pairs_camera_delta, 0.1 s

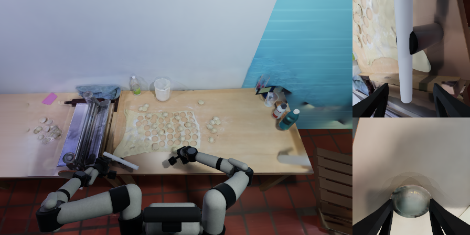R 55 281 1307, 1 56 83, -49 -72 49, 43. L -405 274 1182, 27 -10 96, -31 93 19, 54. Camera 1270, 0 -55 -84

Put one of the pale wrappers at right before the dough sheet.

R: position x=-3 y=+8 z=+5 rotation rx=+0.0 ry=-0.7 rz=-0.4 grip=-3 | L: position x=+0 y=+0 z=+0 grip=+2
